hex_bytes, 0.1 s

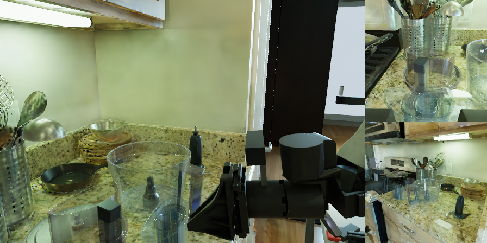R 22 274 405, -96 15 24, 25 1 97, 18. Camera 378, 0 24 97, 100 0 0

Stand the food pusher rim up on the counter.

7E78028048058117FCFFF
